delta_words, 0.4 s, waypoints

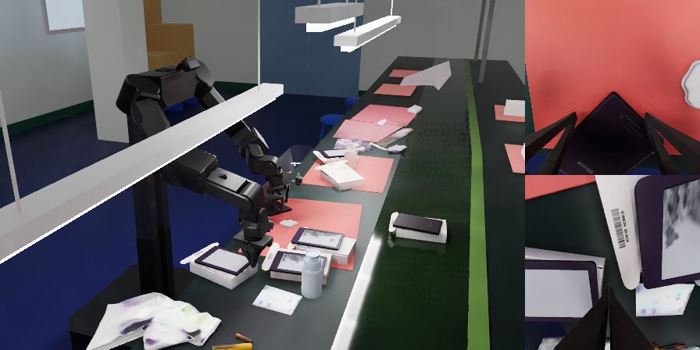R -26 770 1336, 1 100 3, 87 1 -50, 1. L 81 800 1844, 27 96 -5, -22 1 -98, 98. Camera 821, 0 34 94, 100 0 0

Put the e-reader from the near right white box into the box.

R left 12 down 4 near 1 tipnear 1 tipleft 1 close 1 L right 29 up 48 away 56 tipnear 4 cw 2 tipright 9 close 14
